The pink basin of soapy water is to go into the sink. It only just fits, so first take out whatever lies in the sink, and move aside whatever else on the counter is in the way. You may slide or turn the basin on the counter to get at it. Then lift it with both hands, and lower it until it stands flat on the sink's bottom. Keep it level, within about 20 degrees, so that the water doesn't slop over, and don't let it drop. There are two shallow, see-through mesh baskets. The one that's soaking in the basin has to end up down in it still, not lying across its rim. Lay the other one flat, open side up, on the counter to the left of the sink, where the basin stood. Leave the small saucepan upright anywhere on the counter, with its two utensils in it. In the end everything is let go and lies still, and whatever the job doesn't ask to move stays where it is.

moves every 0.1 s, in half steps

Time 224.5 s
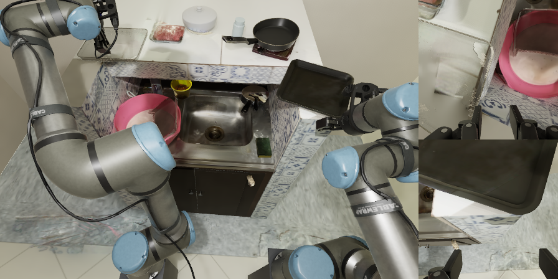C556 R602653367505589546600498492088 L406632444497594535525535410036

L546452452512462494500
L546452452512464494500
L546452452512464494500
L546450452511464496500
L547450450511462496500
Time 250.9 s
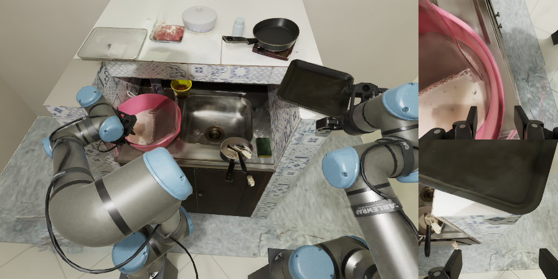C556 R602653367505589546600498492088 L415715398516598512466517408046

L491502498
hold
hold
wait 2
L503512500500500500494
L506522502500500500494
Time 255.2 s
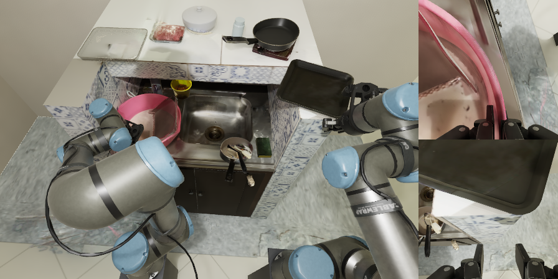C556 R602653367505589546600498492040 L418730398516598512467516407008

L500500500500500500492
L500500500500500500492
L500500500
L500500500
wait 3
R494502498 L509498494500494500492
R486506495 L520496490500488500492
R480508493 L529494484500484500492
R486506495 L521494488502490501492
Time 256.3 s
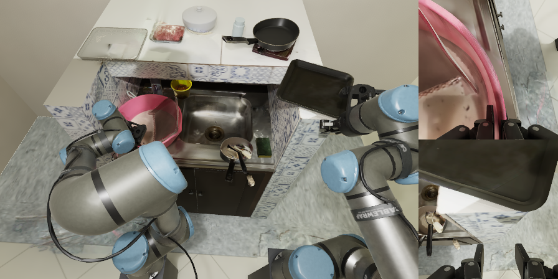C556 R600654367505588546600498492040 L422730397515598513473516405008

R488506496502498501500 L522494491502490501492
R486508495 L524496491502488501492
R482508494 L531494488500484500492
R485506494 L531494488500484500492
R485506494 L530494490500484500492
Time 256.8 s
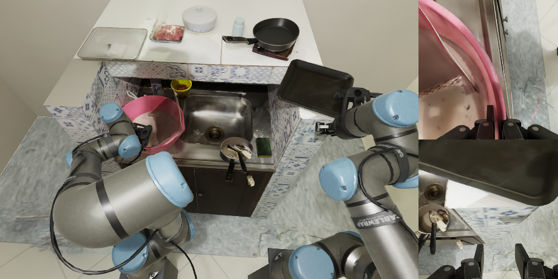C556 R597655365504588547600499493040 L428729394513598514483516403008

R491504496 L518498493500490500492
R486506495 L519498494502490501492
R485508494500498500500 L524498495502488501492
R479510492 L533496492502484501492
R480510493 L532496494500484500492
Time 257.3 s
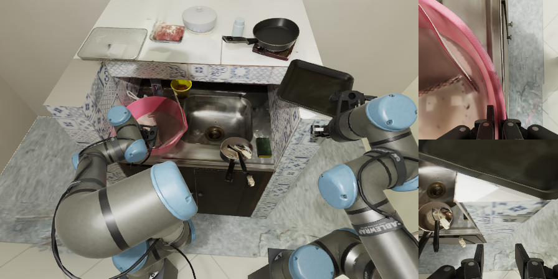C556 R593657364504588547600499494040 L433729392511598516494517402008

R479510492503500500500 L530496493500486500493
R486506495 L520498497500490500493
R486506495 L521498498501490498493
R484508495 L526498499500488500493
R478512493500498500500 L534496498502484501493
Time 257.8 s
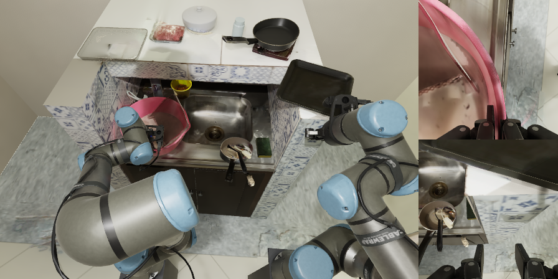C556 R589658363504588548600499494040 L439729392510598516503516401008

R478512493 L532496497502484501493
R478512493 L531496498503484500493
R484508495 L520498500500490500493
R485508496502498501500 L522498501500490500493
R484510495 L523498502500488500493
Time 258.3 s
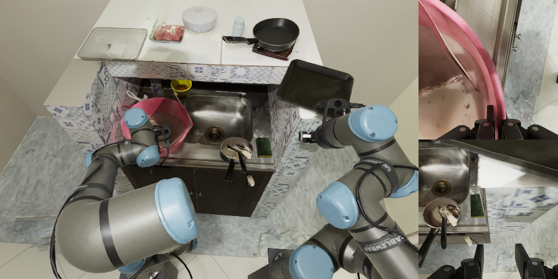C556 R585661362503587549600499495040 L445729391508598518513517402007

R476512495 L532498504500484500493
R476512495 L533498502500484500493
R478512496 L533498502500484500493
R487508498 L520498503502490501493
R487508498500498500500 L519498504502490501493
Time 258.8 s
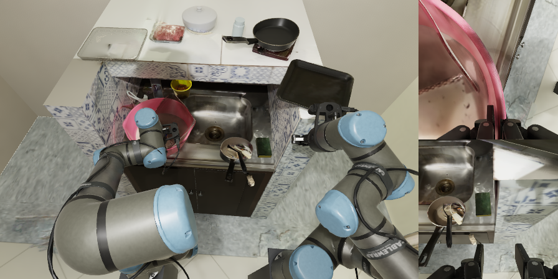C556 R580663361502587549600500495040 L452729392506598519524517404007

R484512498 L522498507500488500493
R477514498503498500500 L532498507500484500493
R477514498 L531498508500484500493
R477512498 L532498507500484500493
R487510498 L521498506500490500493
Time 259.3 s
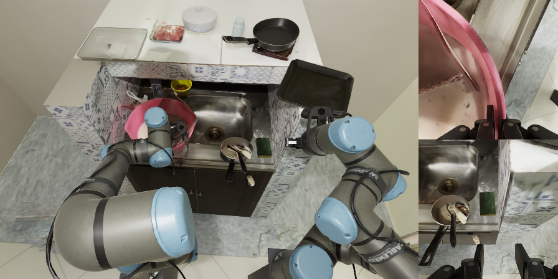C556 R576666360502587550600500496040 L458729393504598519535516408008

R486510499 L521498508500490500493
R484512498500498500500 L522498511500488500493
R477516500 L530498513501484498493
R478516499 L530498513502484501492
R477514500 L530498513502484501492
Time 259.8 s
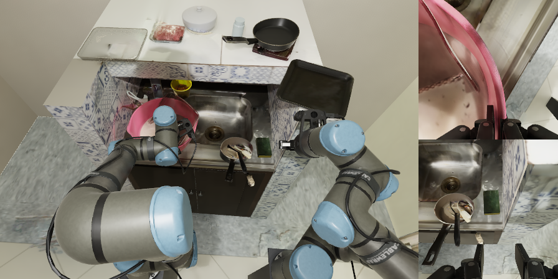C556 R571669360502587550600500497040 L464729395502598519544517412008

R486510499502498501500 L520498510500488500493
R487510500 L519498512501488498493
R486512502 L522498514500488500493
R478516503 L530498517500484500492
R478516503 L530498517500484500492
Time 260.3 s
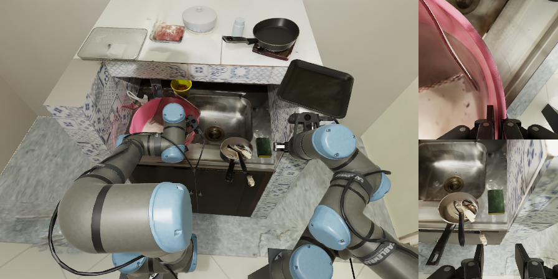C556 R568671360501586551600500498040 L470729398500598519554517417008

R478516503 L528498516500484500492
R486510502 L519498512500490500492
R486512502501498498500 L518498513500490500492
R483514502 L521498516500488500492
R479518504 L527498520502484501492
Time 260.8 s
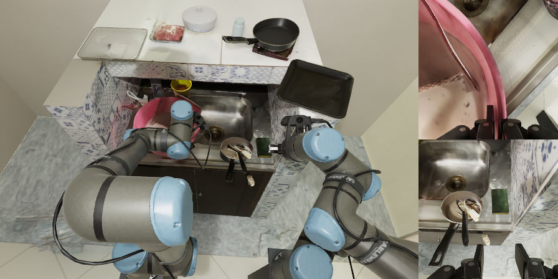C556 R564674361501586551600500499040 L474729400498598519561517422008

R479516504 L527498520500484500492
R479518504502498501500 L526498522501484498492
R486512502 L516498515501490498492
R488512503 L516498515500490500492
R485512504 L518496519500488500492
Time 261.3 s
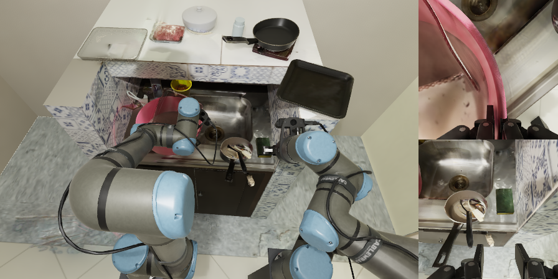C556 R560678362500586552600500500040 L480729404496598519569517430008

R480518507 L524498525500484500492
R480518507 L523498522502484501492
R481518506 L525498524502484501492
R486512502 L515498516500488500492
R486512502 L514498518501488498492
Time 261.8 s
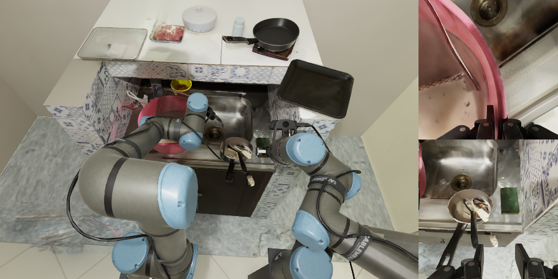C556 R556681363500586552600500500040 L484729409493598519577517438008

R485512504501498498500 L514498521500488500492
R481516506 L518498526500486500492
R484514505 L516498522500488500492
R485514504 L514498518501488498492
R488512503 L514498518500490500492
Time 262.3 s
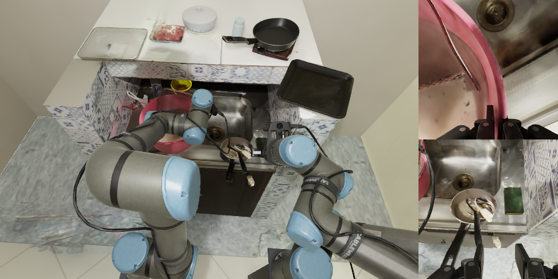C556 R552684363500585552600500501040 L487729414492598518583517446008

R489510502 L511498516500492500492
R490508503 L509498514500492500492
R490508503502498501500 L508500513500492500492
R490508503 L509500514500492500492
R492508501 L508500513500494500492
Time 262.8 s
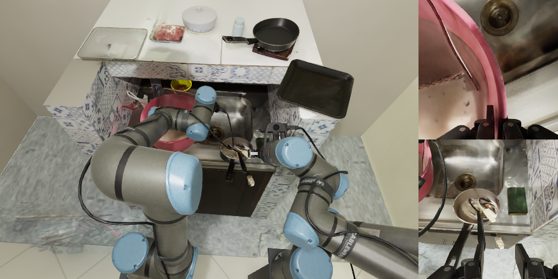C556 R550686364499585553600500502040 L490729417490598517586517451008

R492506501 L504500511500494500492
R493508502 L504500511500494500492
R493506502 L504502508
R493506502 L504502508500496500492
R494504501 L504502508
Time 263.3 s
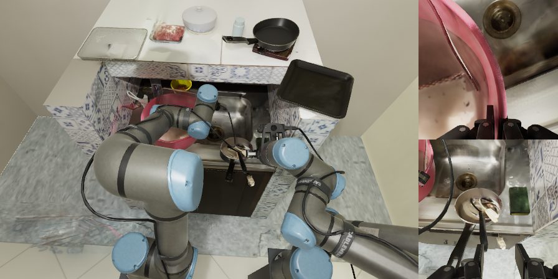C556 R549687364499585553600500502040 L491729419490598517587517455008

R496506502 L504502508500496500492
R496504502 L504502505
R496504502 L502502504500496500492
R497504500 L502502504
R497504500 L504502505500496500492
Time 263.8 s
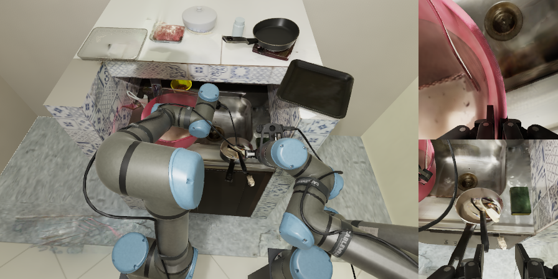C556 R548688365499585553600500502040 L491729420489598517588517456008

R496504502 L501504506
R496504502 L501504506500496500492
R500500500 L500500500500500500492
R500500500 L500500500
L500498497
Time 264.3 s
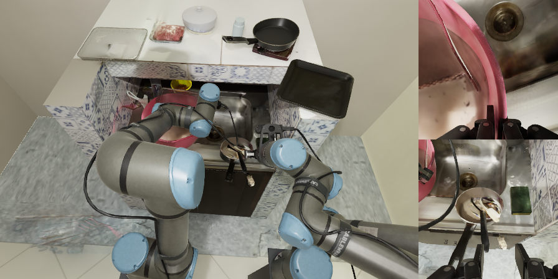C556 R548688365499585553600500502040 L492729420489598517589518457008

hold
hold
hold
L500498500500500500533
L500498500500500500533
